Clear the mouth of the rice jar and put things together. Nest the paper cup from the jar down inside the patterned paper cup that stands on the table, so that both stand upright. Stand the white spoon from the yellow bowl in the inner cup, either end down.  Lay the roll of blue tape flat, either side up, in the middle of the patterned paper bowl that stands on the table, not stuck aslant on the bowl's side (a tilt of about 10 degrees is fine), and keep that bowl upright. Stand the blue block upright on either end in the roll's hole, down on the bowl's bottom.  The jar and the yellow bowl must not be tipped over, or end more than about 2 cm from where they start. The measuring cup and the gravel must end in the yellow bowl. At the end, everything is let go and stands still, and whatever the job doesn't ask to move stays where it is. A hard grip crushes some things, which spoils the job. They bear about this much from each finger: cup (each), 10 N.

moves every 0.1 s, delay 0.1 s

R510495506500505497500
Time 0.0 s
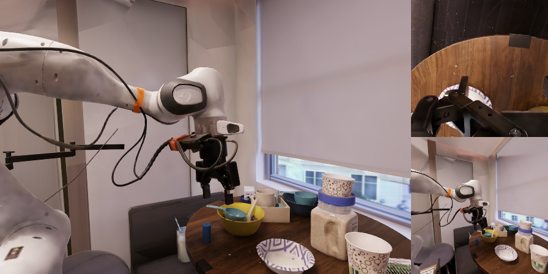C504 R511555383507599491441512580087e394488345

R521490511500509494500
R540480521500517488500
R556471529500523483500
R569465534500528480500
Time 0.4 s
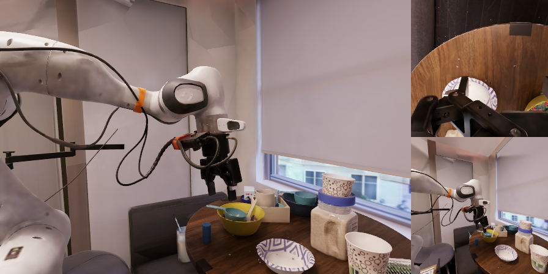C504 R517551388515598491453515587087e397487347

R576463536500530479500
R581465538500532478500
R585467539500533478500
R587472541500534478500
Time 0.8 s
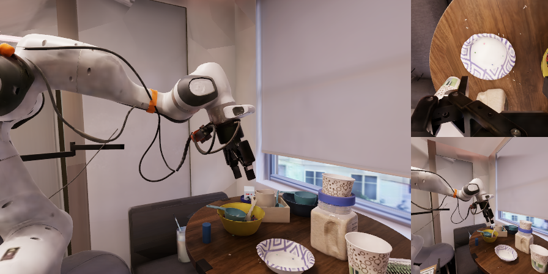C504 R537542399533593484487521597087e409485355

R589476542501534478500
R591481544502533478500
R592485544502533478500
R593490538502533478500
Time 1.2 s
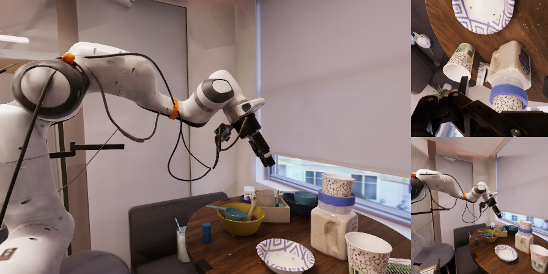C504 R560536411547583471523520595087e429488365

R594493534503534478500
R585498522503533479500
R577501511503532480500
R560502499502527483500
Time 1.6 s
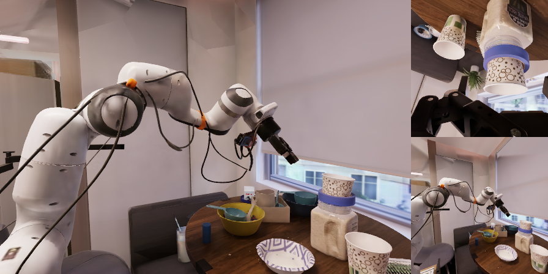C504 R583537419553573457555509583087e450497375

R545500492501522485500
R528495493501514490500
R515490496500508494500
R506488498500505497500
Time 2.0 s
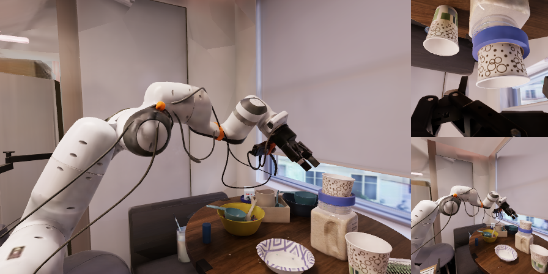C504 R594540417553568449569501573087e461505381

R502487499499503498500
R502490499499502498500
R502493499
R502495499
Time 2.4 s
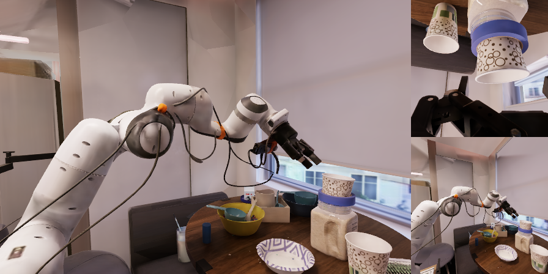C504 R594537417553568449570500572087e462507382

R502498499
hold
hold
hold
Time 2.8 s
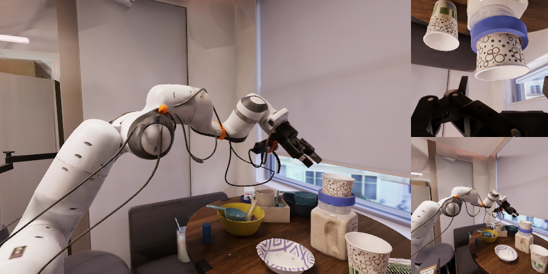C504 R594537417553567448570500571087e462507383

hold
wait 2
R505508497497500500500
R511517493494500499500
R518526488491500499500
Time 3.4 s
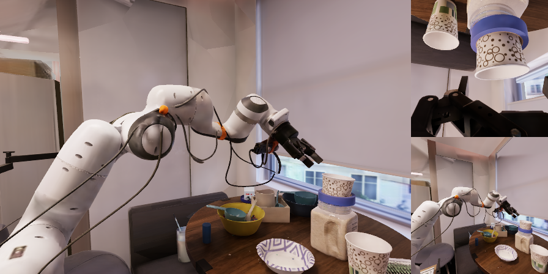C504 R595538416553566446571501571087e463508384

R522533485489499499500
R524532482491499499500
R524529480494498499500
R521522482497498499500
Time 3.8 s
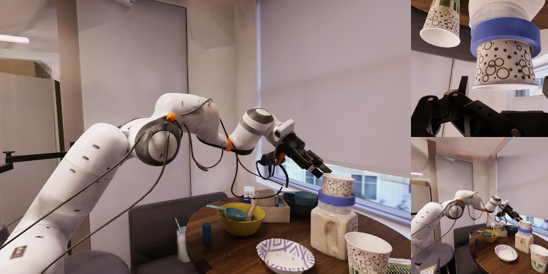C504 R602547410552559439571509570087e466512385

R517517484
R511510489
R506506494
R503504498
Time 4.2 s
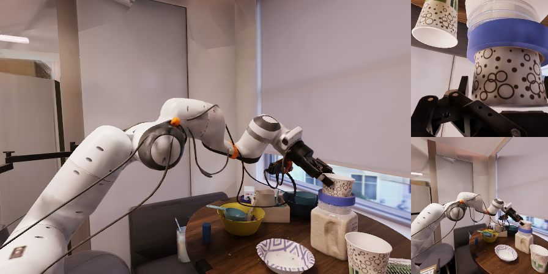C504 R605550406553558438571509569087e469514385

R502503500
R501503500
R501503500
R500503499501498500488
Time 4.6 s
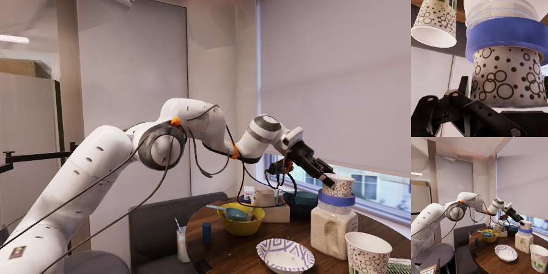C504 R606551407553558439571509570087e469514384

R499503498500499500488
R498501498500499500490
R497502499
R496502499
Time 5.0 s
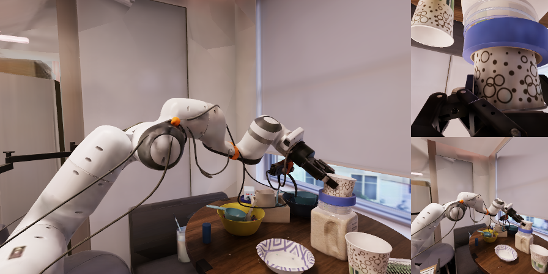C504 R607551407555558439570509571075e468513384

R497502499
R497501500
hold
hold
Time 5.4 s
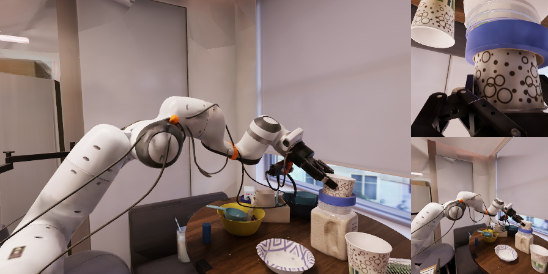C504 R606551406555558439570509571075e468512383

hold
R502487500
R503474500
R504455500500499498500
R504440500500498496500
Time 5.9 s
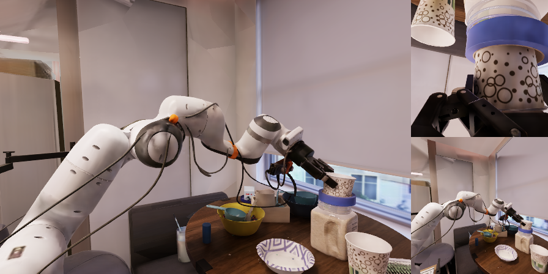C504 R606548406555557440570507571075e467511383

R502433497499497492500
R499431494498496489500
R495452474498493491500
R491474455498491495500
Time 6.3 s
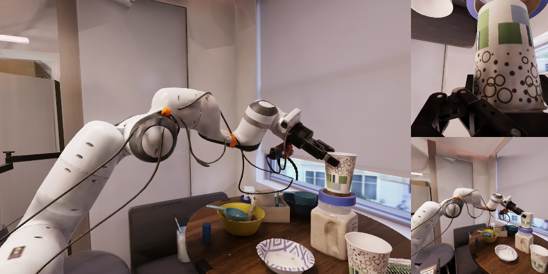C504 R607529405563552443567500574075e463506379

R486500431498490498500
R481517415498490499500
R477533418498489499500
R474543427499490500500
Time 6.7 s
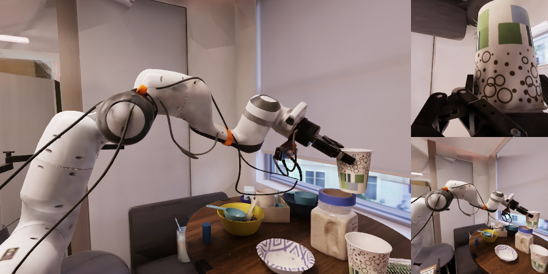C504 R606531384570550449559500581075e453497369

R475542448500491500500
R480536466500493500500
R487518484500495499500
R494503494
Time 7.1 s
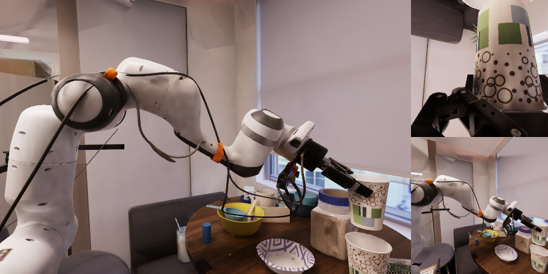C504 R600546370573552455553501585075e444491362

R500493499
R503488499
R505487498
R506489498
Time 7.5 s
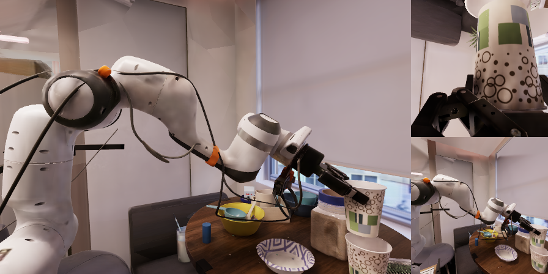C504 R598546370573551456551500586075e442490361

R506493499
R505496500
R505497501
R505498501
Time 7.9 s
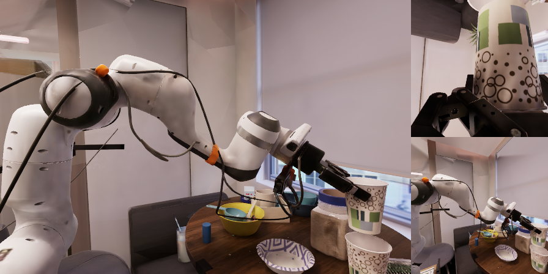C504 R599544370574550456551500586075e442490361

R505499501
R504501501
R504502500
R503503500
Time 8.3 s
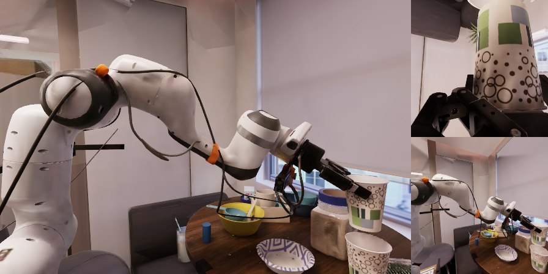C504 R599543370574550456551500586075e442490361

R503502500
R502501500
hold
hold
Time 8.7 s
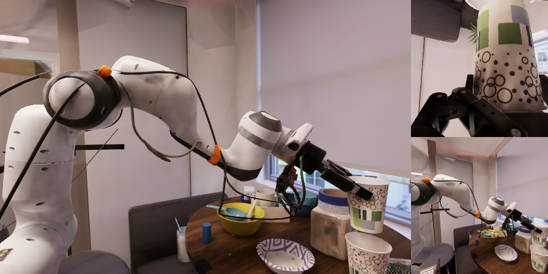C504 R600544370574550456551500586075e443491361

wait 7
R497511495501501503500
R497521490502501505500
R497536491502500505500
R496545493502500504500
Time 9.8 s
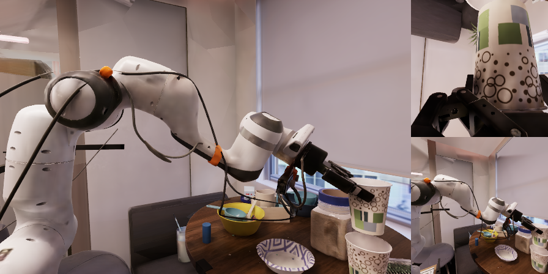C504 R600547368573551455553501585075e444491361

R496547498502499503500
R497538500
R497531501
R497525501
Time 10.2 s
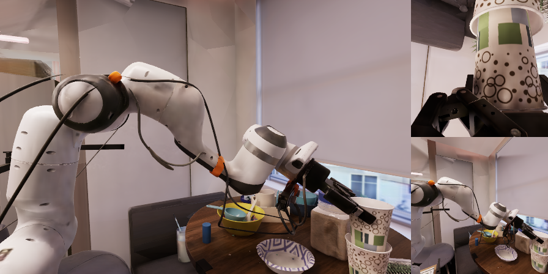C504 R600559367571554454553503585075e447492362

R497522501
R497519501
R497517501
R497515501
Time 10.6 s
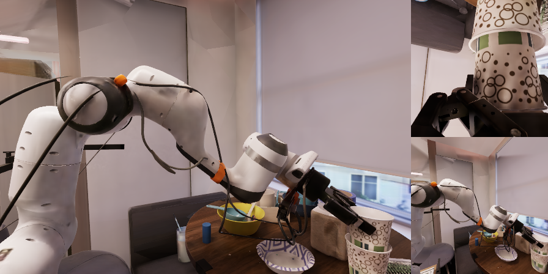C504 R600564367571553454553503585075e449493362

R497515501
R496515501
R496515501
R496512501
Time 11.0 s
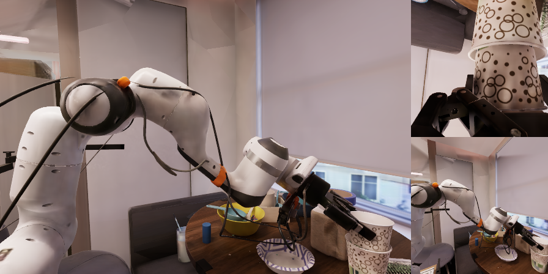C504 R600566367571553454553502585075e450494362

R496509501
R496506501
R496505501
R496504501
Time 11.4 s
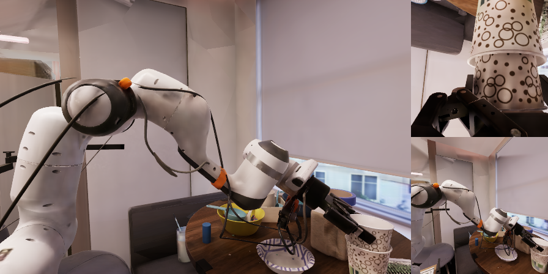C504 R600568368572554455552502585075e450494362

R497502500
R497500500
R498498500
R498497499
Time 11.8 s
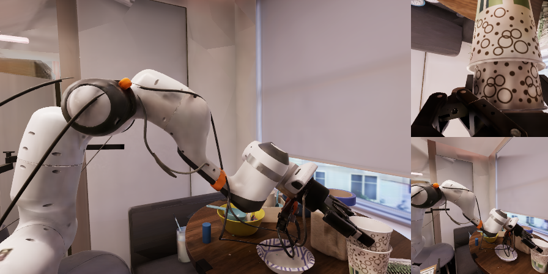C504 R600569368572554456552501586075e450494362

R498497499
R498498499
R498499499
hold
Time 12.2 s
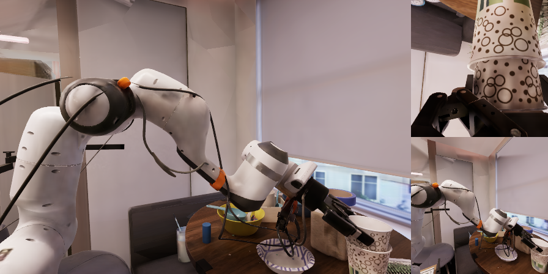C504 R599569368572554456552500586075e449493362

hold
hold
hold
hold
R501500501500500500512
